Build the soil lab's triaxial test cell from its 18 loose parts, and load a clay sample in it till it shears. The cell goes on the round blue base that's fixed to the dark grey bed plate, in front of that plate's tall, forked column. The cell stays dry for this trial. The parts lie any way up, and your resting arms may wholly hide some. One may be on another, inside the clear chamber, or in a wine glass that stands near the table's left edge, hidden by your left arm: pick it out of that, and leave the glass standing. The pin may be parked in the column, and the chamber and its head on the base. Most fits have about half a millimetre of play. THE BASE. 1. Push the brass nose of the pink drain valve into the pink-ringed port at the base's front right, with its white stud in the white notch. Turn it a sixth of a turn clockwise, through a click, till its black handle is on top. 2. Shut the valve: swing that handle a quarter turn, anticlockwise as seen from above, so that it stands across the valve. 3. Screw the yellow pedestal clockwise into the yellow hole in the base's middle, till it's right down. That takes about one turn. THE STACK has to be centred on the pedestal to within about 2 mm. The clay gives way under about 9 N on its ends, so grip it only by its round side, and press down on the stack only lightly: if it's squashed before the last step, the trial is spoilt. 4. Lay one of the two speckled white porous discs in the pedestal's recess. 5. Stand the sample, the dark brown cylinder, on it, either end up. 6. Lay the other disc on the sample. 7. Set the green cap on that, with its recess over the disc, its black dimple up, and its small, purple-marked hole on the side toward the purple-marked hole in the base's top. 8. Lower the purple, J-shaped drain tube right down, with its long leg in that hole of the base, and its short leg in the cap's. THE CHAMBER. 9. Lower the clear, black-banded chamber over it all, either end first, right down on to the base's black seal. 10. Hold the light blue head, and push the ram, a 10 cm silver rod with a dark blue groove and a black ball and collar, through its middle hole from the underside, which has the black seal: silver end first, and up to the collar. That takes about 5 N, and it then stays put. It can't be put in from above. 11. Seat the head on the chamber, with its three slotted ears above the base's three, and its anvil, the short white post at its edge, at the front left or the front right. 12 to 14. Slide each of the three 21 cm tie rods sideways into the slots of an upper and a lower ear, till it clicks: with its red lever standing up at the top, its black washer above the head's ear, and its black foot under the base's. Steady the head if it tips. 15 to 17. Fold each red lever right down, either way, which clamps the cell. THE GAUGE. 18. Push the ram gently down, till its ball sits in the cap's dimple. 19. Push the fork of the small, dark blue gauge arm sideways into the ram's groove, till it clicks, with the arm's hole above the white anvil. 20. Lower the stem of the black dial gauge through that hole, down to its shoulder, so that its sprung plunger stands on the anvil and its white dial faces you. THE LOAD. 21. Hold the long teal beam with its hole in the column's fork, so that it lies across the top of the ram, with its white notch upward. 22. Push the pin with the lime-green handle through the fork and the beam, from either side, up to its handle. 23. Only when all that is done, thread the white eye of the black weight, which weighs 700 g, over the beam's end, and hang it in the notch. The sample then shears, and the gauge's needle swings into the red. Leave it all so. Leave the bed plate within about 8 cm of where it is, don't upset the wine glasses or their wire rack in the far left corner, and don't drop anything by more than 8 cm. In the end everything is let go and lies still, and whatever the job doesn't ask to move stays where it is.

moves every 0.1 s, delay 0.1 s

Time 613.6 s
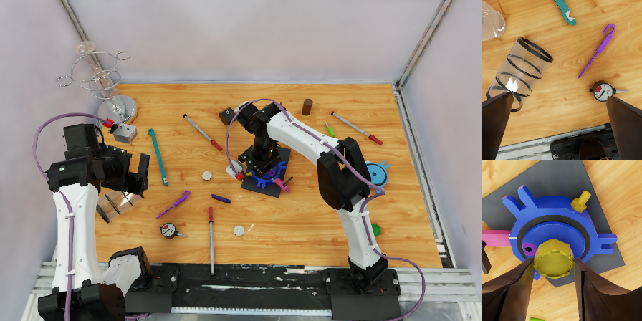C559 R516726377486599492442499582041 L424692351516583554596500472093

R500501504499562501490
R500501504499562501490
R500501504499562501490
R500501504499561500490
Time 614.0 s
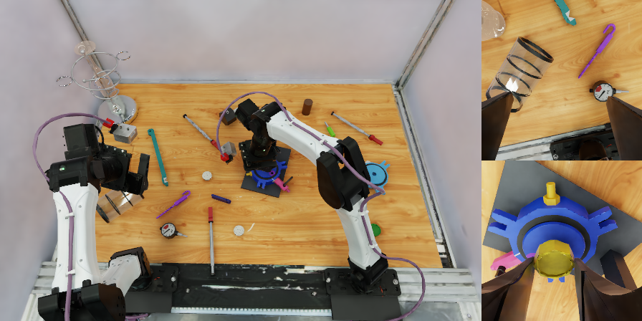C559 R516726378483599500494499600041 L424692351516583554596500472093

R500501504499561500490
R501501503499550500490
R501501502499541500490
R501501502500526500490
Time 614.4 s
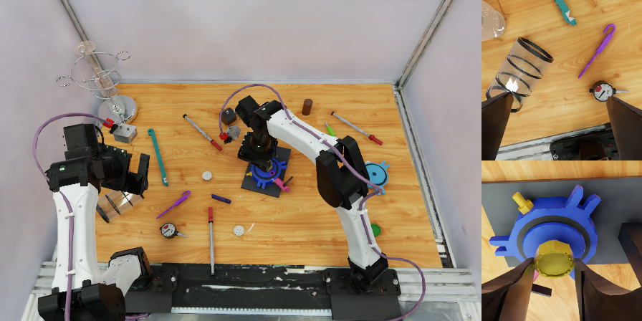C559 R516726379486599507542499591041 L424692351516583554596500472093

R501501501500516500490
R501501501500509500490
R501501500500505500490
R500501500500503500490
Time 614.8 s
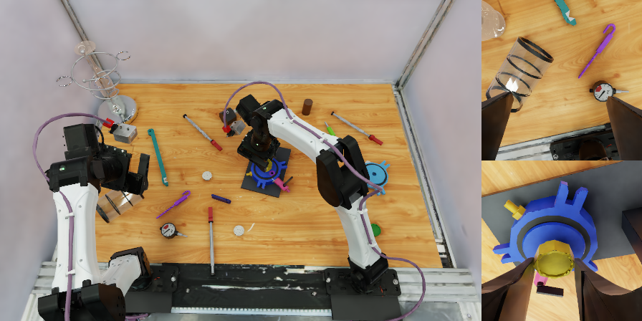C559 R516726379486599509553500585041 L424692351516583554596500472093

hold
R500501500501501499516
R500501500501500499516
R500501500501500499516
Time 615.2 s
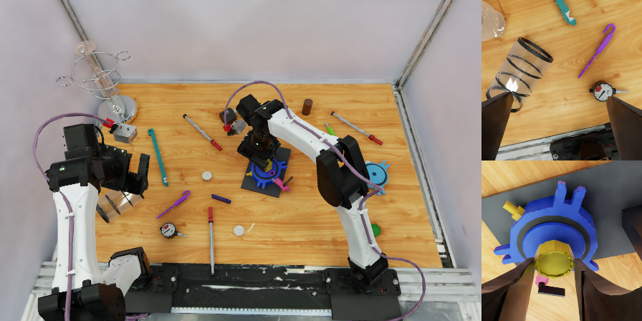C559 R516726379487599509555500584054 L424692351516583554596500472093

hold
hold
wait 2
R500501500500486500500
R498501499500473500500
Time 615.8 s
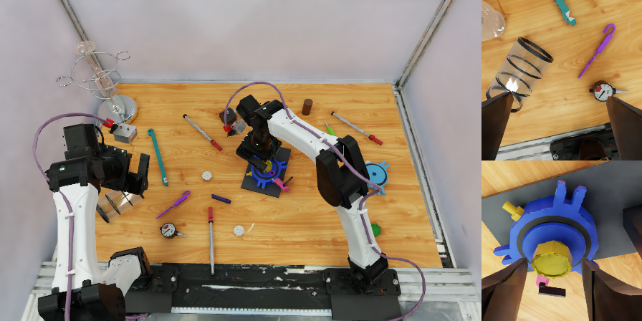C559 R516727379487599509554500584056 L424692351516583554596500472093

R497501498500461500500
R496502496499454500500
R495502493498444500500
R495502490498435499500
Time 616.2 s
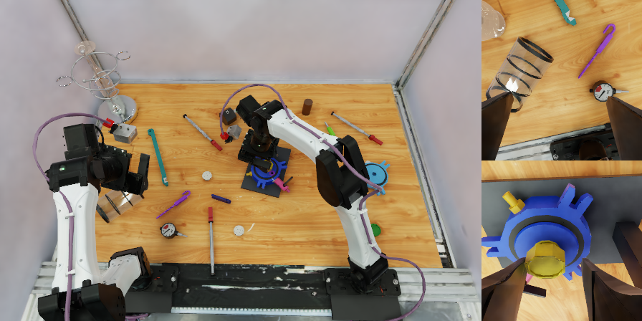C559 R517727380486599506522498597056 L424692351516583554596500472093

R496501490498428499500
R498501489498425499500
R499500489498425500500
R500499488498426500500
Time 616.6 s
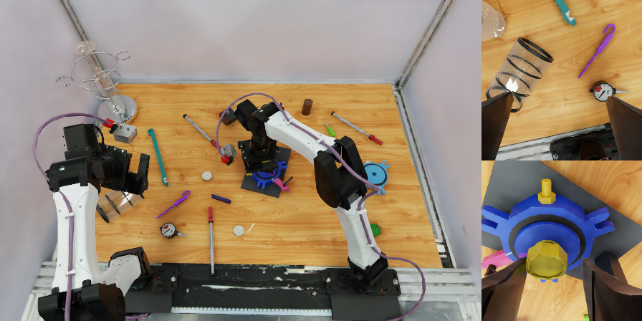C559 R517728379488599496460498591056 L424692351516583554596500472093

R500496490498439501500
R501493491498452502500
R500490492498469502500
R500489493498481502500
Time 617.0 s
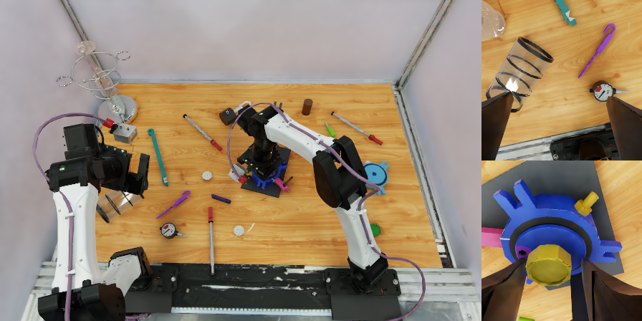C559 R517730379492599490421500562056 L424692351516583554596500472093

R499489493498489502500
R499489493498493502500
R500489493498495502500
R500489493498496502500
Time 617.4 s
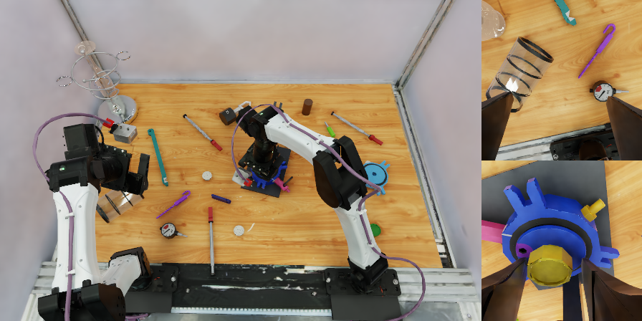C559 R517730379493599489417500555056 L424692351516583554596500472093

R500490493498498502500
R499490494
R499491496
R499494498
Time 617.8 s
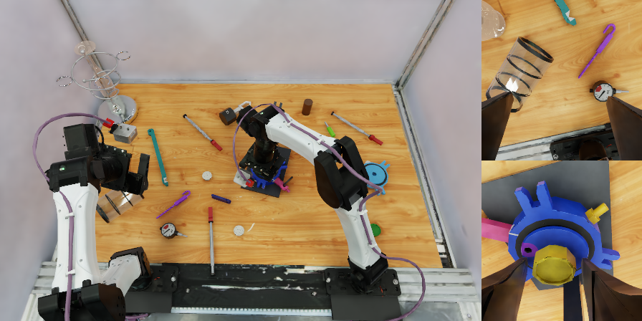C559 R517728377493599487415501553056 L424692351516583554596500472093

R499497501
R499499502
R499501502
R499501502
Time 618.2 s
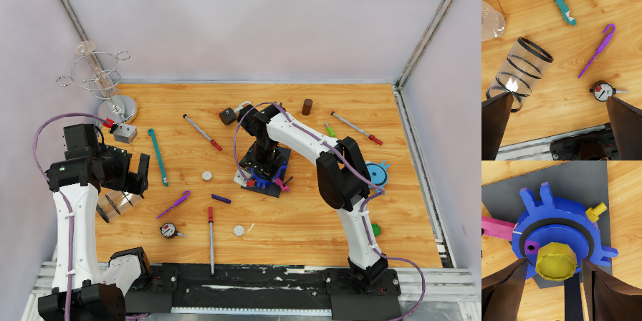C559 R517727376492599487415500553056 L424692351516583554596500472093

R499501502
R499501502
R499501502
R499501502
R499501502
R499501502
R499501502
R499501502
R499500502
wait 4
R500502500
R500502500500500500460
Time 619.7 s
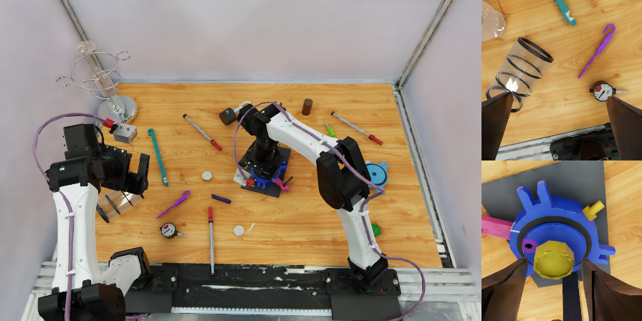C559 R516727377491599487416499554056 L424692351516583554596500472093

R501502500500500500460
R501502500500500500460
R501502499500500500461
R500502499500499500461
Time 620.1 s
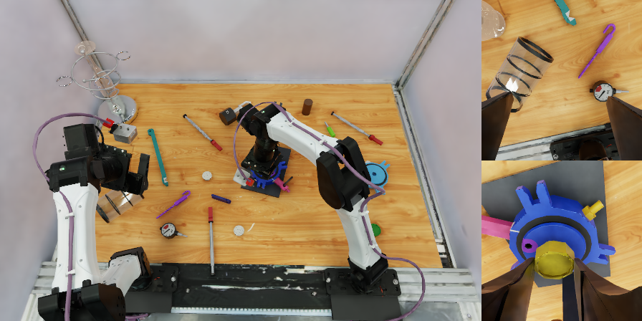C559 R516727377491599487416499554040 L424692351516583554596500472093

R500502499500499499461
R501502499
R501502499
R500502500499520500490
R499501501499541501490
R498501502499555501490
R498501502499560501490
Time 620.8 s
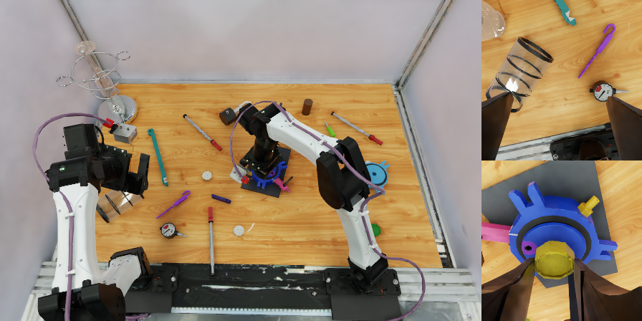C559 R516727377488599490431499572040 L424692351516583554596500472093

R500501503499562501490
R501502504498562501490
R501502504498563501490
R500502503498562501490
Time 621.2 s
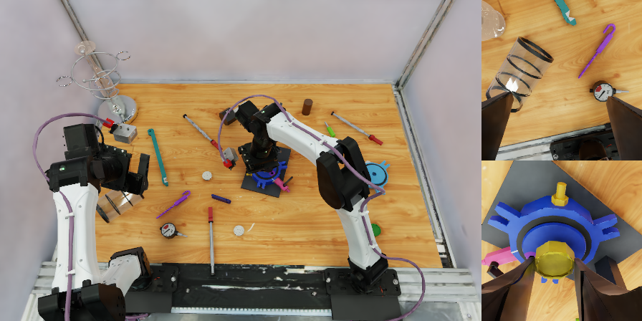C559 R516727378484599498479498598040 L424692351516583554596500472093

R500502503498562501490
R500503503498561501490
R501503503498551500490
R501502503498541500490
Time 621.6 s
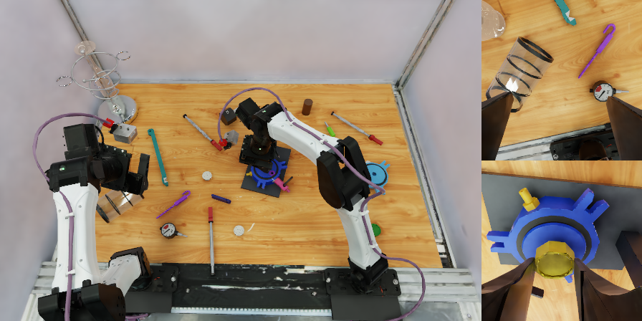C559 R516727378485599507533498595040 L424692351516583554596500472093

R501502502498527500490
R501502502498517500490
R500501502499510500490
R500501501499506500490
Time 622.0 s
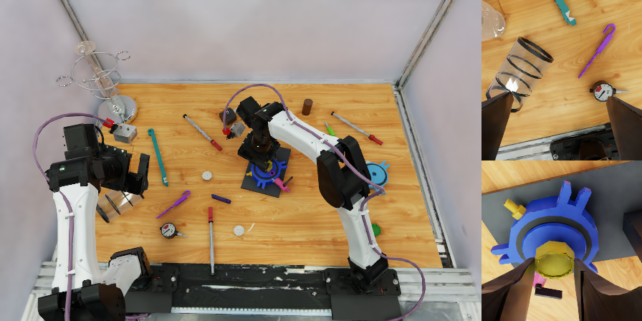C559 R516727378486599510551499586040 L424692351516583554596500472093

R500501501499504499490
R500501501499503499490
hold
hold
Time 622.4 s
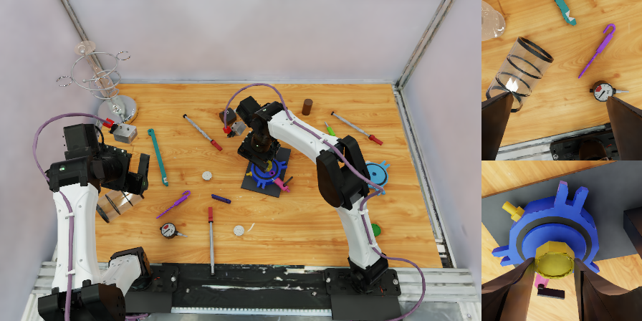C559 R516727378487599509554499584040 L424692351516583554596500472093

hold
hold
R500501501500499500517
R500501501500499500517
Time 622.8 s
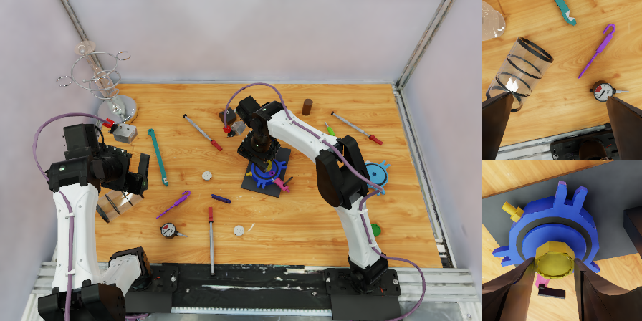C559 R516727379487599509554499584040 L424692351516583554596500472093

R500501501500499500517
hold
hold
R500498501
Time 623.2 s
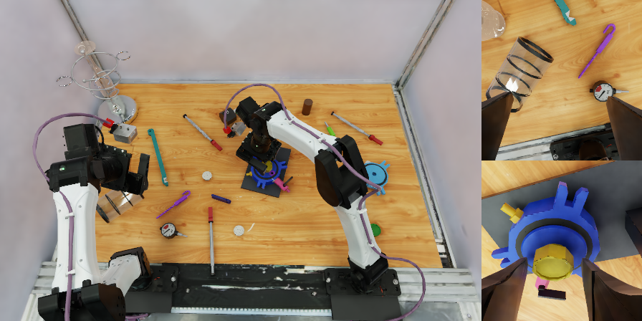C559 R516728378488599509554499584056 L424692351516583554596500472093

R500498501
R498500499500474500500
R496501496500449500500
R495501495500432500500
R495501493500426500500
R496501492500425499500
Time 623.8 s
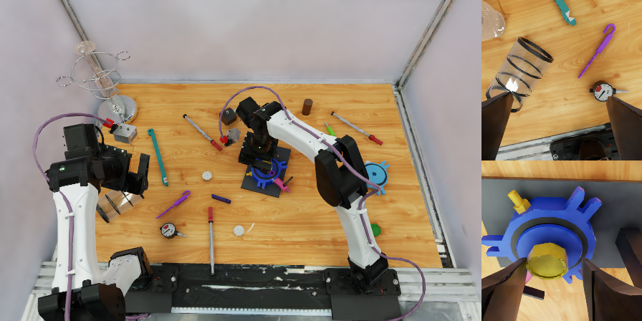C559 R517728380485599503511499599056 L424692351516583554596500472093

R496501490500424499500
R497501488500425499500
R498501487499427499500
R502501488499440499500
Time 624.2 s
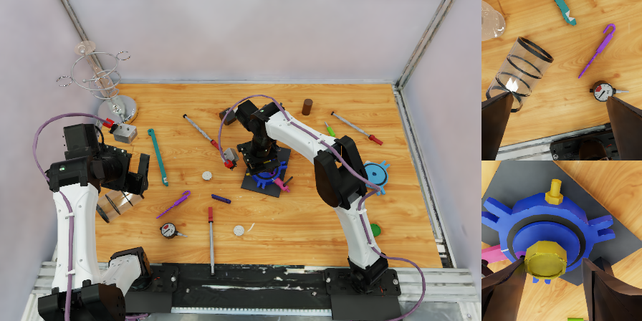C559 R516728380487599494447498585056 L424692351516583554596500472093

R503499490499453499500
R503499489498470500500
R503497490498482500500
R503496489498490500500
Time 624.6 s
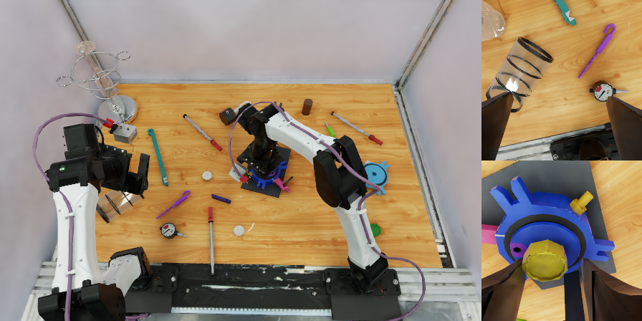C559 R516729380490599490421498561056 L424692351516583554596500472093

R503496488498494499500
R503496488498496499500
R503496488498497499500
R504496490
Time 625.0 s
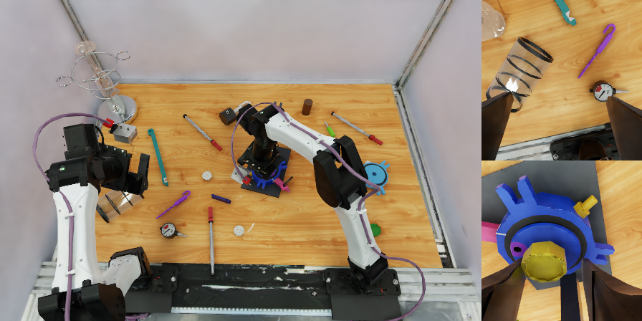C559 R516730379491599489418499558056 L424692351516583554596500472093

R503495493
R501495496
R499497498
hold
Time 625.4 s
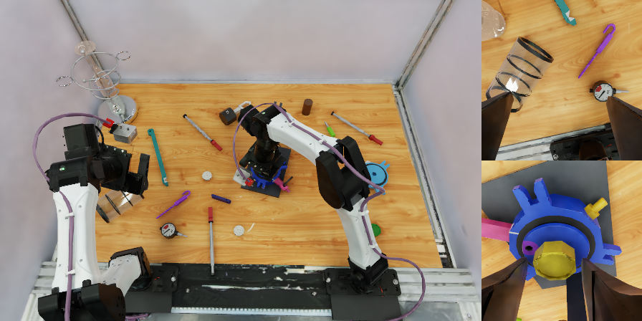C559 R517728377492599488418500557056 L424692351516583554596500472093

R498501499
R498501499
R498501499
hold
hold
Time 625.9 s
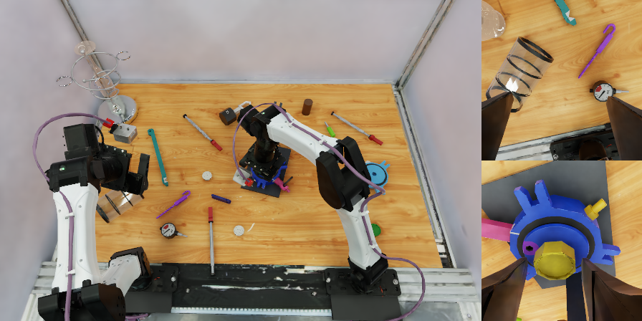C559 R517728377491599488418500557056 L424692351516583554596500472093

hold
hold
R500501501500500500460
R500501501500500500460
R500501501500500500460
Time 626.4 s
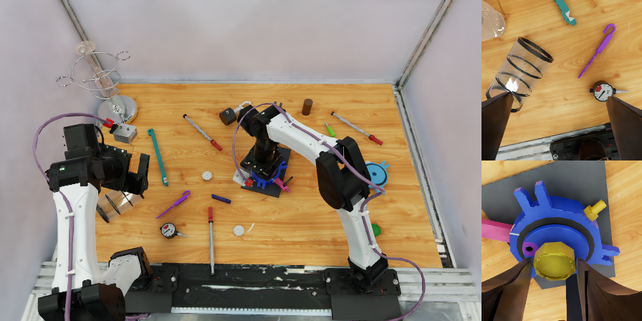C559 R517728377491599488418499557039 L424692351516583554596500472093

R501501501499500500462
R500501500499500500462
R501501500500500500462
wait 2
R500501501499521500490
R498502501499541501490
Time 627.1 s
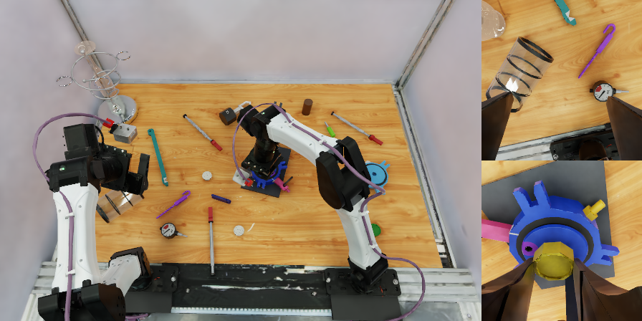C559 R517728377491599488419499558039 L424692351516583554596500472093

R498502502499555501490
R498502502499561501490
R499502503499563501490
R500502505499564501490
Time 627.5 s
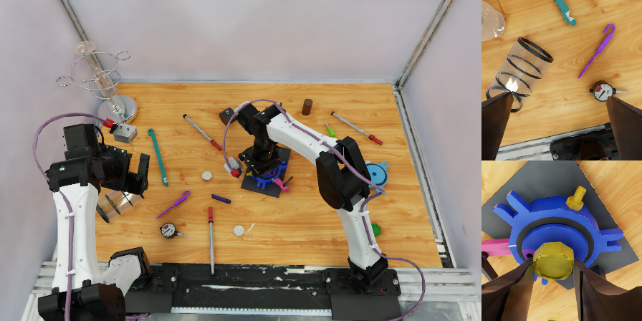C559 R517728377486599494456499590039 L424692351516583554596500472093

R500502505499564500490
R499502504499564500490
R499502504499563500490
R499502504498562500490
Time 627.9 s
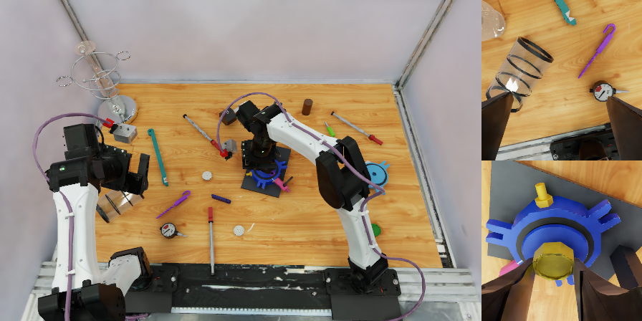C559 R516728378484599503510499599039 L424692351516583554596500472093

R499502504499552500490
R499502504499542500490
R499502504500528500490
R500502504500518500490
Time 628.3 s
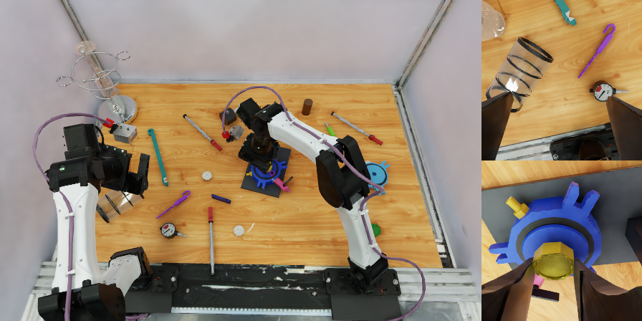C559 R517728378486599508549500587039 L424692351516583554596500472093

R499502503500511499490
R499502503500507499490
R499502503500505499490
R500502504500504499490
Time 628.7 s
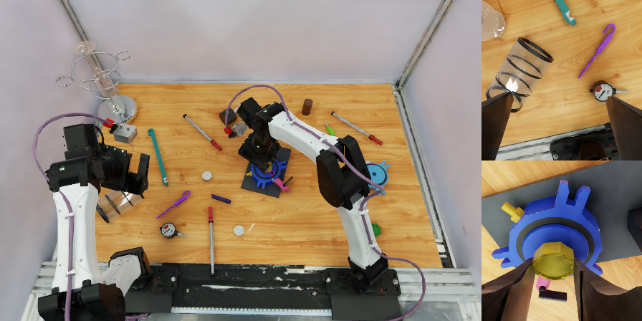C559 R517728378487599509556500583039 L424692351516583554596500472093

R500502503
R499501503
R499501503
R499501503
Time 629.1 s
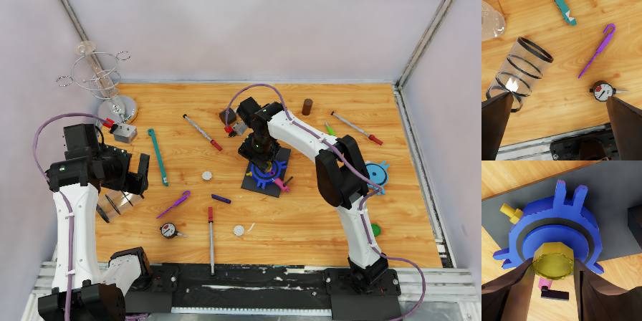C559 R517728378488599508558500582039 L424692351516583554596500472093

R500501502
R500501502
R500501501
R500501502
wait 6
R500501501501499500518
R499501501501499500518
R499501501501499500518
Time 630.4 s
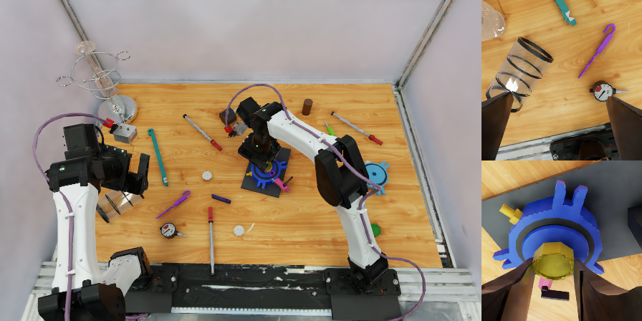C559 R516728378488599508558500582053 L424692351516583554596500472093

hold
hold
hold
hold
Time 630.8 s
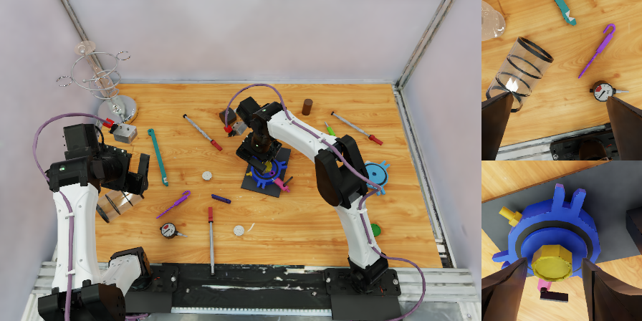C559 R516728379487599509557500582056 L424692351516583554596500472093

R499500498500474500500
R497500496500449499500
R497500495500434499500
R496499492499429499500
